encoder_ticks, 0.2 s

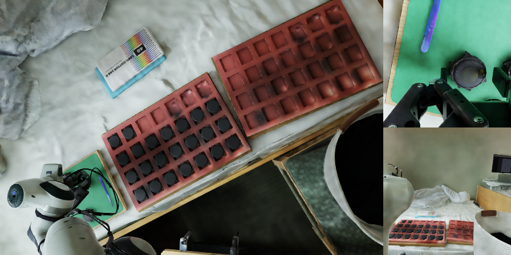R joints 57 72 11 -63 -16 133 24, 664 -326 41, -2 1 -100, 67 74 -1, 63. Camera -6 -457 1137, 20 -8 -98, -98 -2 -20
2694,2862,2169,1330,1868,3564,2321,63

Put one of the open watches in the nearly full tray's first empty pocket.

2695,2877,2167,1344,1866,3570,2324,62
